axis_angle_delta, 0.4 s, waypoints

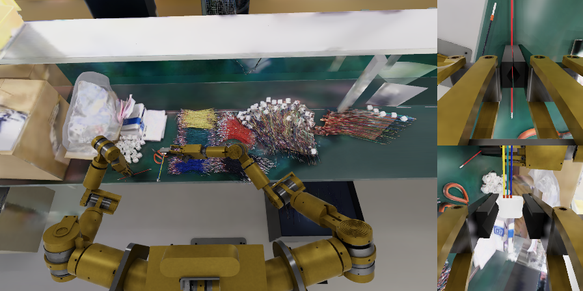R 486 237 191, 20 91 -37, 2 37 93, 28. L 438 463 17, -1 0 -100, 95 32 0, 1. Camera -14 -48 1226, 46 2 -89, -1 -100 -2

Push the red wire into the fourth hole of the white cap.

right position: -0.4 0.2 0.2; rotation: 0.41 0.82 0.40 0.5; gripper: 0.0
left position: 0.5 0.2 0.1; rotation: -0.41 -0.90 -0.17 0.4; gripper: 0.0
